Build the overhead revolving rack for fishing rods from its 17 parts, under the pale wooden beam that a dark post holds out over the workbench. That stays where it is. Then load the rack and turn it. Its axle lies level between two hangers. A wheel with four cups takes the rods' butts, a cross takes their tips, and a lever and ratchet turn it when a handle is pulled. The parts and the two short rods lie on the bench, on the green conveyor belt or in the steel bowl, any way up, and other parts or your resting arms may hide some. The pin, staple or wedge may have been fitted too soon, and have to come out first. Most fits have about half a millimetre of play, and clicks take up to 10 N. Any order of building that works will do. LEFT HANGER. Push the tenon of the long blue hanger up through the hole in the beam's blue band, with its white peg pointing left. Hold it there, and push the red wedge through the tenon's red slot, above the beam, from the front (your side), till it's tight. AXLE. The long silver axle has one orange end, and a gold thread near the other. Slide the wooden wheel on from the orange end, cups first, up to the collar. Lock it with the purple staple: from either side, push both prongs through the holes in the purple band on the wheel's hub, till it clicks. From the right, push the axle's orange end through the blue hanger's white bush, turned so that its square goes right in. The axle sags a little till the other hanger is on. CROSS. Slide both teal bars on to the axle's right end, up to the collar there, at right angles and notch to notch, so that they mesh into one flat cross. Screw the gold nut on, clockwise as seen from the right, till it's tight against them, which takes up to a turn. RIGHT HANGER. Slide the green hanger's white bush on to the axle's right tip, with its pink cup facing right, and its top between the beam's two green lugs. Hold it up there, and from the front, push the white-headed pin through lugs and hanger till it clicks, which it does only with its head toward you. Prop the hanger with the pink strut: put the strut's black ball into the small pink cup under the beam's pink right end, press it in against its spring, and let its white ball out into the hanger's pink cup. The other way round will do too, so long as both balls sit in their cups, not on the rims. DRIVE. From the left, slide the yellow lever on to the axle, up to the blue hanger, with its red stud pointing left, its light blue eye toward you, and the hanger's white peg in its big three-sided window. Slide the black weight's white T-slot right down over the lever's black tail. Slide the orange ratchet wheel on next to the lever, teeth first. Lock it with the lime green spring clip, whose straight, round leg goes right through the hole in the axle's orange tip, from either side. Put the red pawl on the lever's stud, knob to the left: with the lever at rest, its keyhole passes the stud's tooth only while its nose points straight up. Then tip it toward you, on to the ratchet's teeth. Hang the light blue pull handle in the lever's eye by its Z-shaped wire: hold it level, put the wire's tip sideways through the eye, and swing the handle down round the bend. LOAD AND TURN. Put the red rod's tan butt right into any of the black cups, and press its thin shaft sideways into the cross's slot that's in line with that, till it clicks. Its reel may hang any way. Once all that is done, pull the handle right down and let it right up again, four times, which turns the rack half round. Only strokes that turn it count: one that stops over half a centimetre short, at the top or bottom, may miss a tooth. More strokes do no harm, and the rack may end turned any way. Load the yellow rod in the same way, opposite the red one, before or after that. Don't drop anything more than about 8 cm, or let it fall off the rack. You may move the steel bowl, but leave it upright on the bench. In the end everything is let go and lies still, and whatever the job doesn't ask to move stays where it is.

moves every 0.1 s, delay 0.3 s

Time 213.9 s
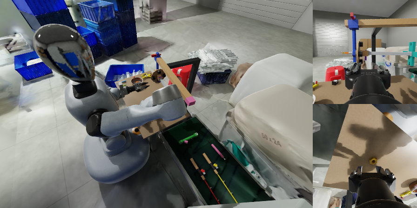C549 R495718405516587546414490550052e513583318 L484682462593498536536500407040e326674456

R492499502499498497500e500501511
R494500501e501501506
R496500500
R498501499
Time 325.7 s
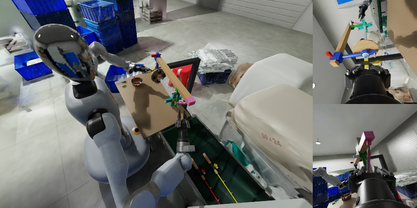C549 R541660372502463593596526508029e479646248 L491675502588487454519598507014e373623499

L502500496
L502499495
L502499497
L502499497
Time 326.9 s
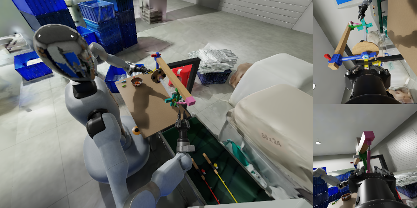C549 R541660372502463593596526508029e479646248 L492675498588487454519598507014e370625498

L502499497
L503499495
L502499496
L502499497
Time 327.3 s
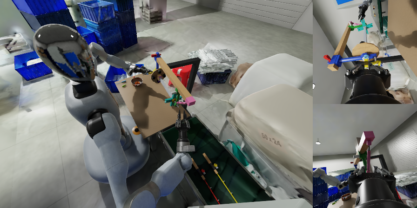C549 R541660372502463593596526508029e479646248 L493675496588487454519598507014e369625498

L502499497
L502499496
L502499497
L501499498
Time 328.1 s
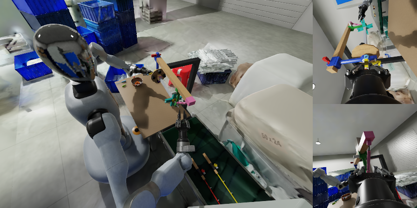C549 R541660372502463593596526508029e479646248 L494675493588487454519598507014e369625498

L502499496
L502500496
L502500495
L503500495
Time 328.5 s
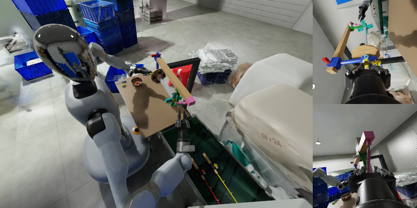C549 R541660372502463593596526508029e479646248 L494675492588486454519598507014e369625498

L502500496
L502500496
L503499495
L503499494
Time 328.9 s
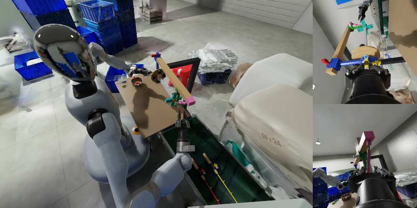C549 R541660372502463593596526508029e479646248 L494675491588486454519598507014e369625498

L502500495
L501500497
L501500498
L502500497
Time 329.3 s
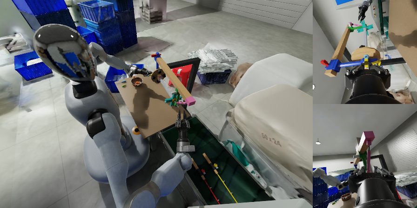C549 R541660372502463593596526508029e479646248 L495675489588487454519598507014e369625498

L502500497
L501499497
L501499497
L501500497
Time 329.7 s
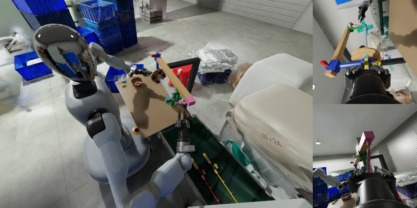C549 R541660372502463593596526508029e479646248 L495675489588486454519598507014e368625498

L501500498
L501499498
L501499498
L501500498
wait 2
L501500499500500500517
L501500499500500500517
L501500499500500500514
L499500503
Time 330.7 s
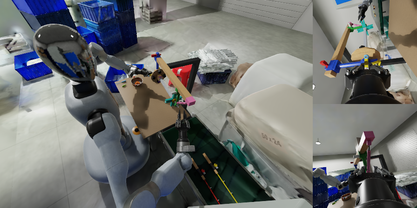C549 R541660372502463593596526508029e479646248 L496675488588486454519598507015e368625498

L499500503
L499500502
hold
L496501504
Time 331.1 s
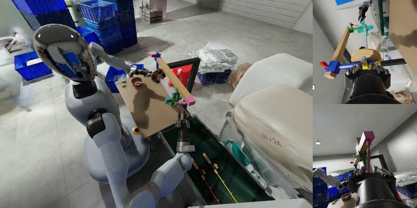C549 R541660372502463593596526508029e479646248 L496674487587486454519598507029e369625498

L492501506
L489503507
L489503507
L489503507500500501515
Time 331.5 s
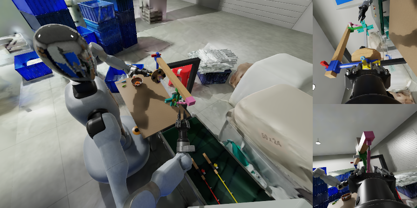C549 R541660372502463593596526508029e479646248 L495674488588486454519598507029e368625498

L489502507500500501515
L489502506500500500510
L491502505
L491503505
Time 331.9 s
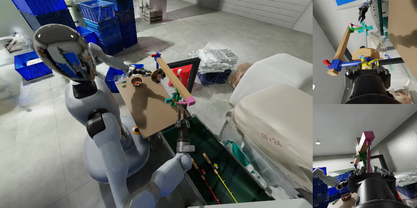C549 R541660372502463593596526508029e479646248 L491675491588487454519598507037e365625497

L492503505
L493503504
L494502503
L494502503
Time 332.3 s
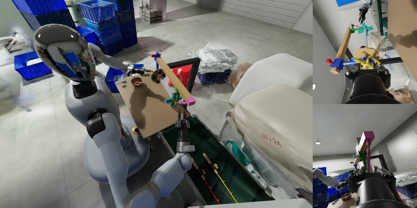C549 R541660372502463593596526508029e479646248 L487675493588486454519598507043e363626497

L494502503
L495502502
L495502502
L495502502
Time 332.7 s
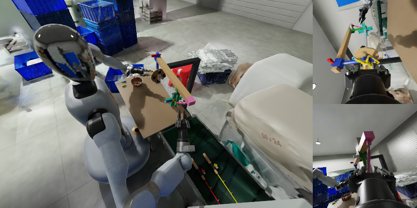C549 R541660372502463593596526508029e479646248 L485676494588486454519598507043e362626496

L494502503
L494502503
L495502503
L495502502
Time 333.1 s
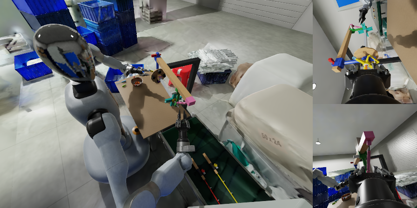C549 R541660372502463593596526508029e479646248 L484676495588486454519598507043e361626496

L495502502
L494502503
L495502502
L497502501
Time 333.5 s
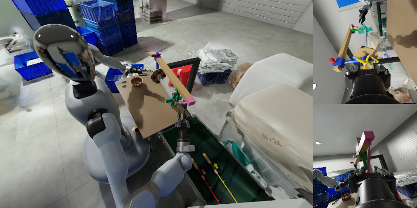C549 R541660372502463593596526508029e479646248 L482676496588486454519598507043e360626496

hold
hold
hold
L501505504494496504500
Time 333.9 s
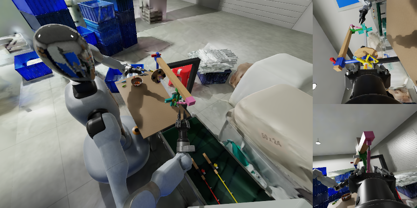C549 R541660372502463593596526508029e479646248 L481677496588486454519598507043e359627495

L503510508489493507500
L503511506486492508500
L504511505486492508500
L502506501492496505500
L502505502492496505500
L504507507488493507500
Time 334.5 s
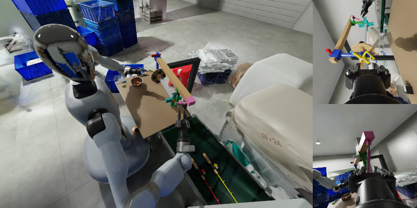C549 R541660372502463593596526508028e479646248 L482681500593489465509599493043e356627494

L502505502492495504500
L503505501492496504500
L505509506488493507500
L502506502492495505500
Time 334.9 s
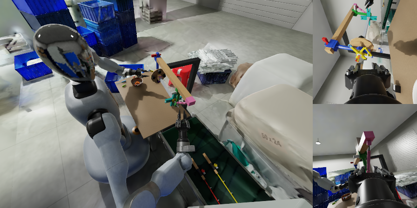C549 R541660372502463593596526508028e479646248 L483684503596494474501598480043e352628492

L502505501492496505500
L504508507488493507500
L503503503492495504500
L504503502493496504500
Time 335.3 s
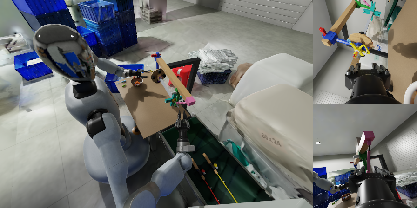C549 R541660372502463593596526508028e479646248 L484688505599499483495594468043e349629491

L505507506489493507500
L504503503492495504500
L504503502492496504500
L504508506489493507500
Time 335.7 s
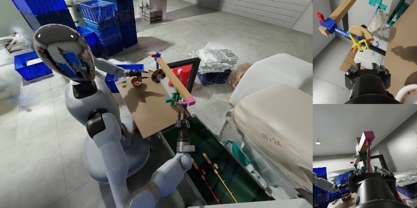C549 R541660372502463593596526508028e479646248 L485692508599506492490588454043e345630489

L503503503493495504500
L504503502492496504500
L505508506488493507500
L504503503492495504500
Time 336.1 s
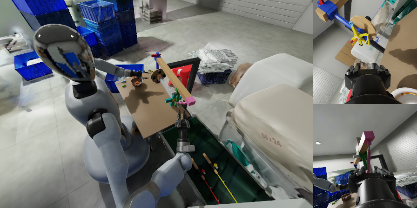C549 R541660372502463593596526508028e479646248 L486695510599514499488580442043e343631488

L504502502492496504500
L504508506488493507500
L504503503493495504500
L504503502493496504500
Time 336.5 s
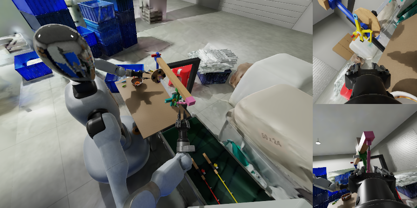C549 R541660372502463593596526508028e479646248 L487697512598521504487572432043e342631487

L504509506489493507500
L505503503492496505500
L506502501492497504500
L505508506489493507500
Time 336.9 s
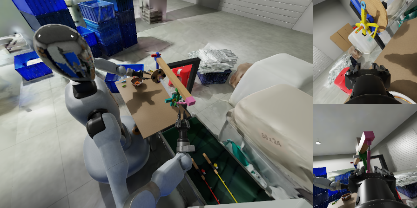C549 R541660372502463593596526508028e479646248 L487702515594532510489559420043e342631487

L505504503493496505500
L506502502493496504500
L505508505489493507500
L506503502493496505500
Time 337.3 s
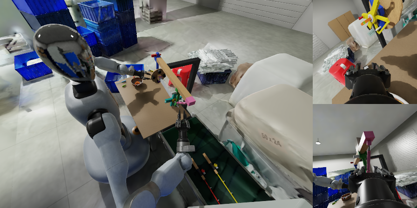C549 R541660372502463593596526508028e479646248 L488706518590541512491546412043e344630488

L506502503494497504500
L504507505491495505500
L505505506492495505500
L504504505493496505500
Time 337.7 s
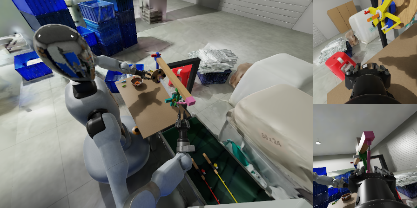C549 R541660372502463593596526508028e479646248 L490708519586550513495535406043e347629490

L504504504493496504500
L504503504494496504500
L504504504494496504500
L504500502496498502500e509492504
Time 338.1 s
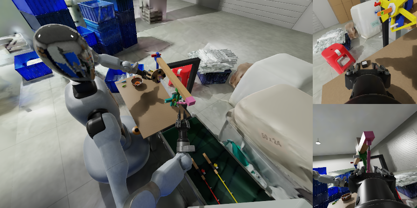C549 R541660372502463593596526508028e479646248 L490712521581558513500522403043e351627492

L503501502497499502500
L501503502496498503500
L502503503496497503500
L503503502496498503500
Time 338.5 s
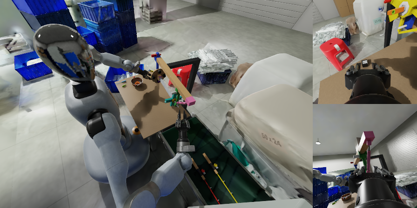C549 R541660372502463593596526508028e479646248 L491713523577562512504515401043e354625493

L503503502496498503500
L503503503496497503500
L502501501498498502500
L502501501498499502500
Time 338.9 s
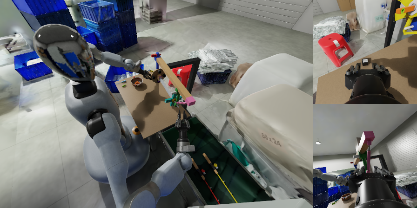C549 R541660372502463593596526508028e479646248 L491715524574566511507509401043e357623494

L502503501496498502500
L503503502495498502500
L503503502495498503500
L503503503496497503500
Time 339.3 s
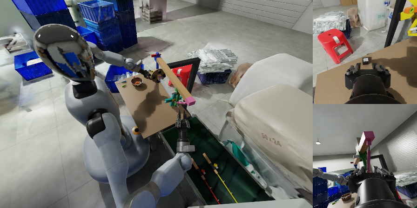C549 R541660372502463593596526508028e479646248 L492716525572569511510505401043e360622495

L503501502
hold
hold
L501499498
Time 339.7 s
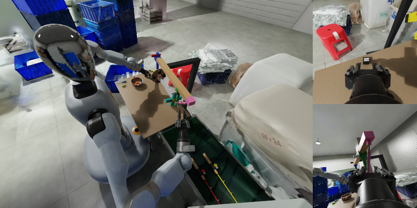C549 R541660372502463593596526508028e479646248 L492718526569572509514499401043e363621496

L501499498
L501499499
hold
L503503499
L505507499
L504509501
L503509502
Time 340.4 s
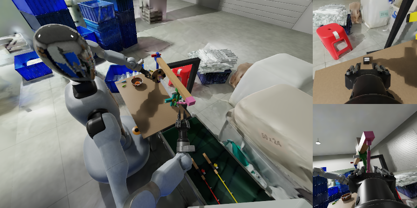C549 R541660372502463593596526508028e479646248 L492718526569572509514499401043e364620496

L502508502
L502508502
L502507502
L502506501
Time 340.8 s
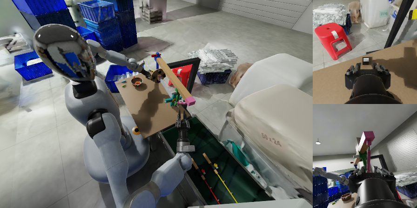C549 R541660372502463593596526508028e479646248 L495721525569572508514498401043e367620497

L502505501
L502505501
L501504502
L501504502
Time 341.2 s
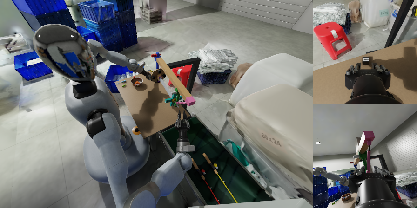C549 R541660372502463593596526508028e479646248 L496723525569572508514498401043e370620498

L502504502
L502505501
L501504501
L501504501
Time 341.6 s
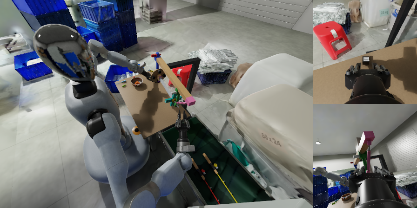C549 R541660372502463593596526508028e479646248 L496725525569572508514498401043e372620498

L501504502
L501505502
L501504502
L501502501
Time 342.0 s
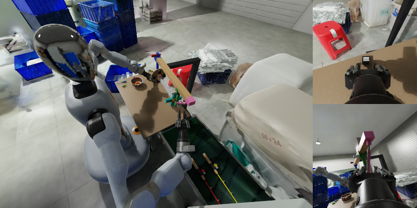C549 R541660372502463593596526508028e479646248 L497726525569572508514498401043e373620498

hold
hold
hold
L499500501
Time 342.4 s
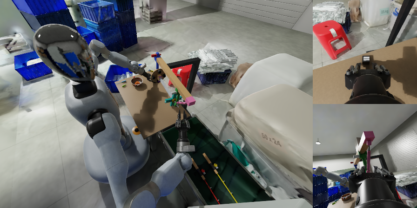C549 R541660372502463593596526508028e479646248 L497728526569572509514498401043e375620499

L499500501
L499500501500499500460
L499500501500499500460
L499500500500500500468
L499500500500500500473
L499501500500500500473
L500501500500500500473
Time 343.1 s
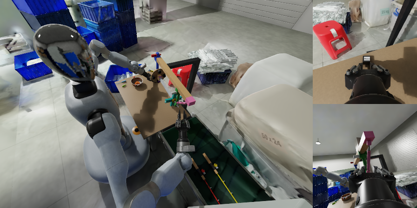C549 R541660372502463593596526508028e479646248 L497728526569572509514499401028e374620499

L499496500
L498492501
L491480503
L485470503
L491478503
L500491499
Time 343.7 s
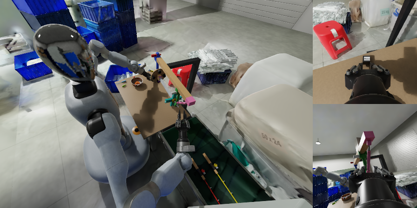C549 R541660372502463593596526508028e479646248 L496725526568573509514499401028e372620498

L501499498
hold
hold
hold
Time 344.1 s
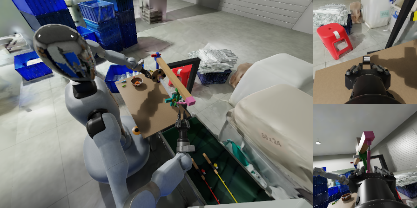C549 R541660372502463593596526508028e479646248 L493719527569572509515498401028e365620497

hold
L500497502501500499490e498500500
L499489509503501498490e493500498
L497478519506502495490e485501496
L495467527509503493490e478502493
L492459532511503491490e473505491
L491454532513504490490e470509489
